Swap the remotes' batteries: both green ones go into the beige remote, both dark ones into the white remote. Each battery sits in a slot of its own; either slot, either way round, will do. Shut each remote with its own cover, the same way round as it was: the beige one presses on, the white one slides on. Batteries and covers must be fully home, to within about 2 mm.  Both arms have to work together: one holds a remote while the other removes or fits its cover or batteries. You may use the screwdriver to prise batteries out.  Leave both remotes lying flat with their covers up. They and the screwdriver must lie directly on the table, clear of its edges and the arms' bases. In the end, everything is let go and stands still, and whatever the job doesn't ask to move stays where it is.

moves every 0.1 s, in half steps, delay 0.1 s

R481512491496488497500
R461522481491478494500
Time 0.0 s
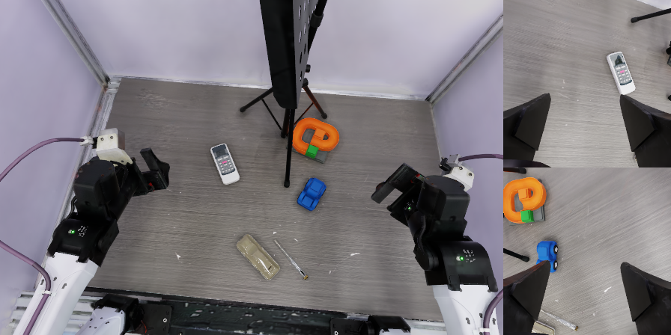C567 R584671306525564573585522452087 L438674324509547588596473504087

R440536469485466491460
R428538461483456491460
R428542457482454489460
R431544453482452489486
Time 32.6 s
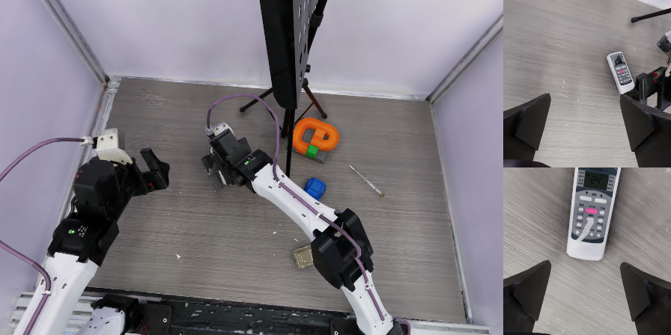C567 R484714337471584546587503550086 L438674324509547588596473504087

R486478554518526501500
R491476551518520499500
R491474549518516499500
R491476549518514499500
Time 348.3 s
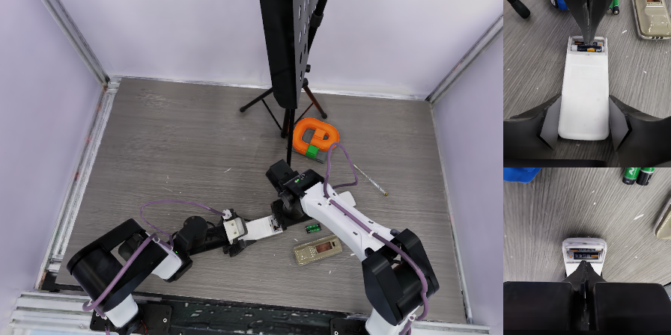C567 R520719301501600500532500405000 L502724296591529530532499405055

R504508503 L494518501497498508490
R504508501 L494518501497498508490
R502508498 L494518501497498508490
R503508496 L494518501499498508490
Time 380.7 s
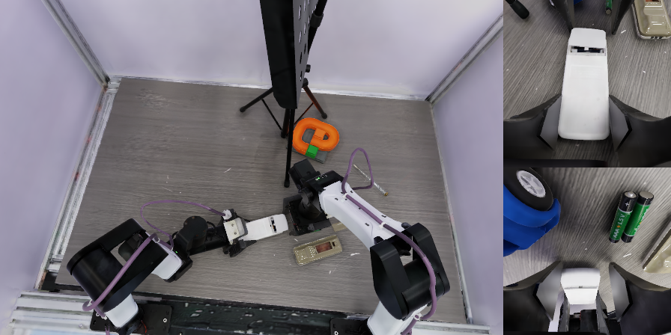C567 R530725302496600496529498404058 L502724296591529530532499405055

R517492517508502491500 L491518503497496508490
R513492517507502493500 L491518503499496508490
R513492517507502493500 L491518503499496508490
R513492517507502493500 L491518503497496508490
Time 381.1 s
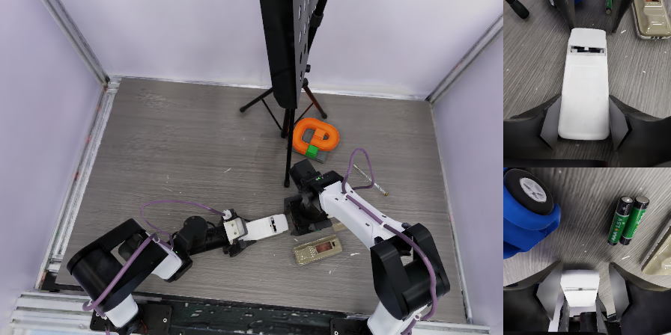C567 R531725302498600497529497404058 L502724296591529530532499405055

R509492516507500495500 L491518503497496508490
R498490520508500499500 L491518503497496508490
R493490519509500504500 L491518503499496508490
R489490518507500505500 L491518503499496508490
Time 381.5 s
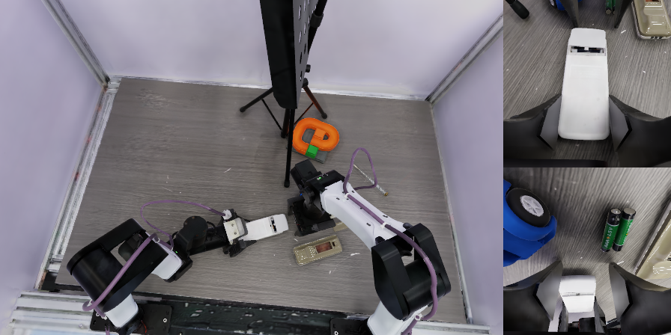C567 R533725302502600496529496404058 L502724296591529530532499405055

R489492518507500505500 L491518503497496508490
R489494516505500505500 L491518503497496508490
R492498513505500505500 L491518503497496508490
R492500509 L493518503499496508490
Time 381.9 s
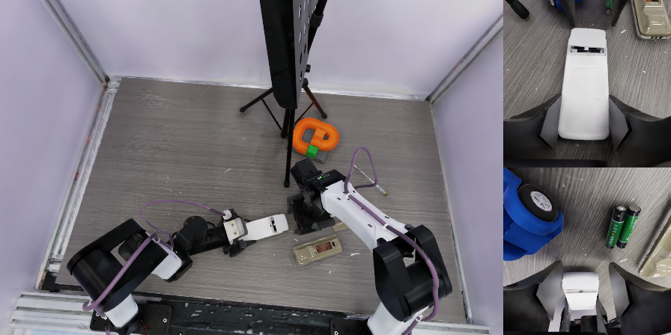C567 R533724303502600499529498404058 L502724296591529530532499405055

R495502503 L491518503497496508490
L491518503497496508490
L491518503497496508490
R499502496 L491518503497496508490
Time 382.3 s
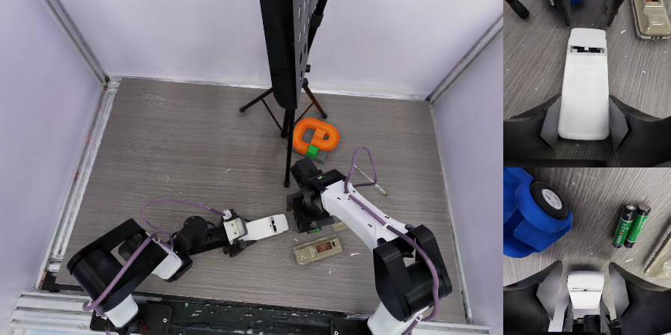C567 R532724304501600501528501404058 L502724296591529530532499405055

R499502496 L491518503499496508490
R499502494 L491518503497496508490
R501502496 L491518503497496508490
R501502496 L493518503497496508490
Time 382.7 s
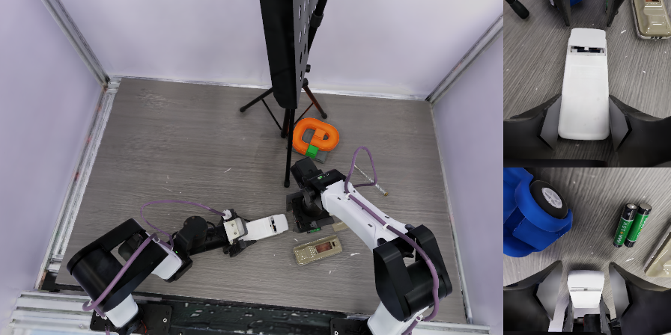C567 R532724304500600501528501404058 L502724296591529530532499405055

R501502496 L491518503497496508490
R501502496 L491518503497496508490
R501506496498500498470 L491518503497496508490
R503510494498500498470 L491518503497496508490
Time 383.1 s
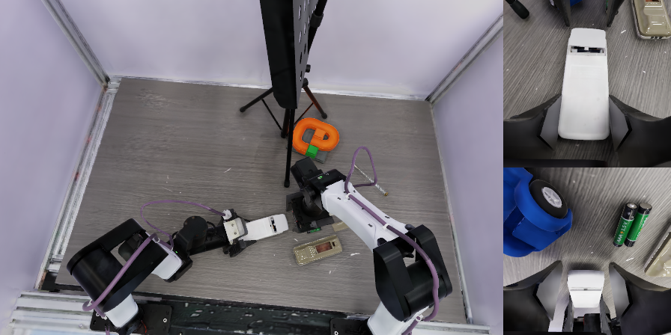C567 R532724304500600501528501404055 L502724296591529530532499405055

R503510494498500498477 L491518503497496508490
R503510494 L491518503499496508490
R503510494 L491518503497496508490
R503510494 L491518503497496508490
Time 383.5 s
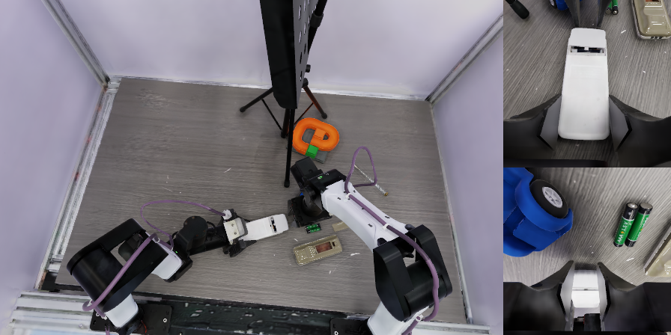C567 R532724304499600501528501404029 L502724296591529530532499405055

R495510491 L491518503497496508490
R490510488498498498500 L491518503497496508490
R490508490 L491518503497496508490
R489506492 L491518503497496508490
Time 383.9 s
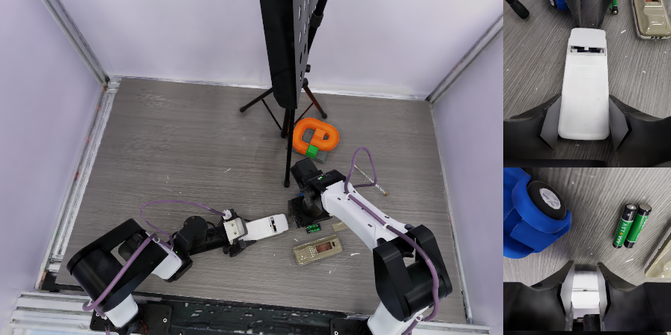C567 R532725304500600501529501404029 L502724296591529530532499405055

R489506494 L493518503499496508490
R489506494 L491518503497496508490
R489506494 L491518503497496508490
R487506496 L491518503499496508490
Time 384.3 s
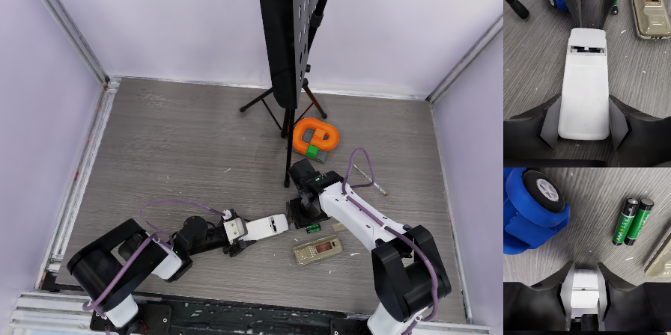C567 R531725303500600501530501405029 L502724296591529530532499405055

R487506496 L491518503499496508490
R487506496 L491518503497496508490
R487506496 L491518503497496508490
R490506498 L491518503497496508490
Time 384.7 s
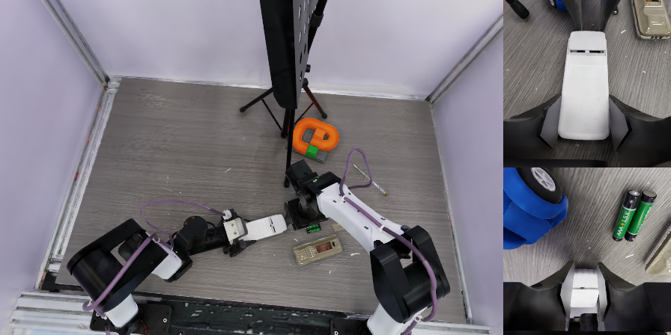C567 R529725303500600501530501405029 L502724296591529530532499405055

R492506499 L491518503497496508490
R494506501 L491518503497496508490
R496506501 L491518503499496508490
R494506501 L491518503497496508490
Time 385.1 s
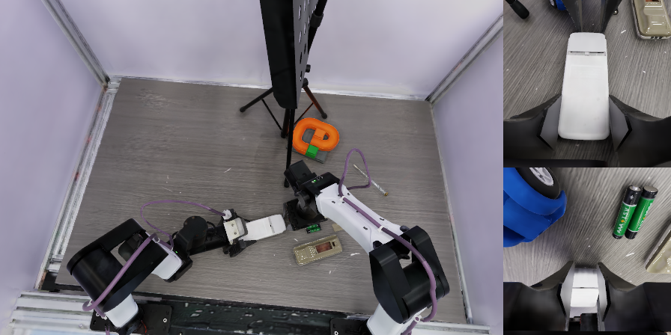C567 R529725302500600501530501405029 L502724296591529530532499405055

R496506501 L491518503497496508490
R496506501 L491518503497496508490
R498504502 L491518503499496508490
R496500501 L491518503499496508490
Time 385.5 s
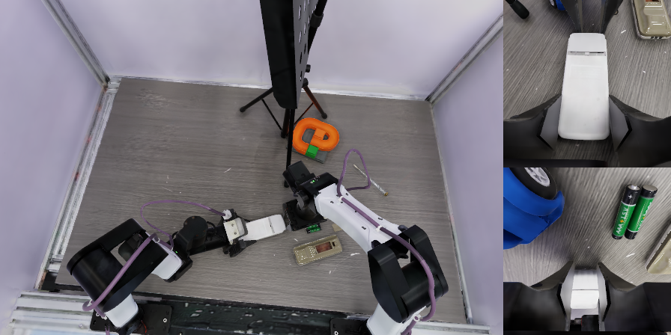C567 R529725302501600500529500404029 L502724296591529530532499405055

R495496503 L491518503499496508490
R495496503 L491518503497496508490
R497496504 L491518503497496508490
R498496502 L491518503497496508490
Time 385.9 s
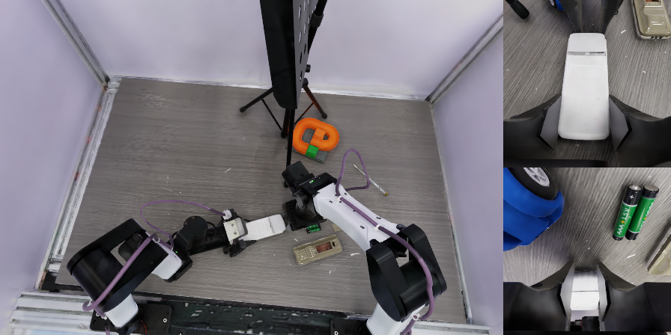C567 R528726302501600500529500404029 L502724296591529530532499405055

R498496502 L491518503497496508490
L491518503497496508490
L491518503497496508490
L491518503497496508490
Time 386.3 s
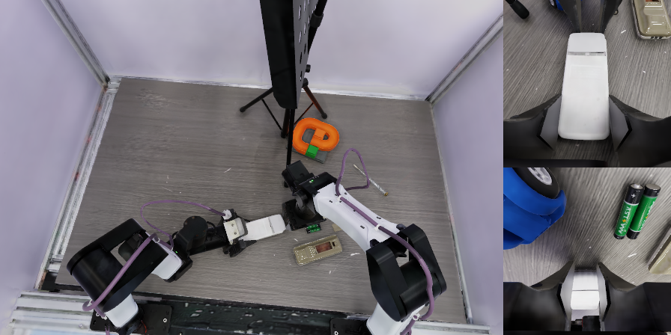C567 R528725302501600500529500404029 L502724296591529530532499405055

L491518503497496508490
R496500499 L491518503497496508490
R494500497 L491518503499496508490
R491500496 L491518503497496508490
R489500496 L491518503497496508490
R489500496 L491518503497496508490
R487500496 L491518503499496508490
R489500496 L491518503499496508490
R492502497 L491518503497496508490
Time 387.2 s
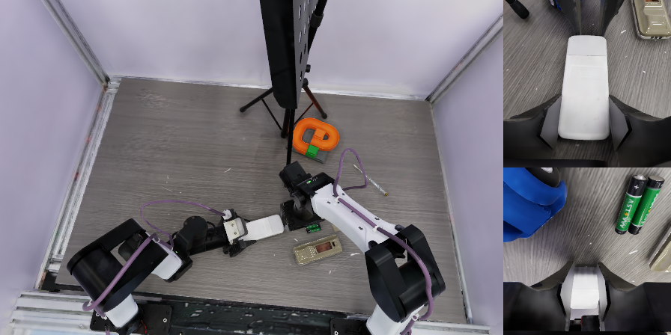C567 R527725302502600501530500404029 L502724296591529530532499405055

R492502499 L491518503497496508490
R494502499 L491518503499496508490
R492502499 L491518503499496508490
R494502499 L491518503499496508490
R494502499 L491518503497496508490
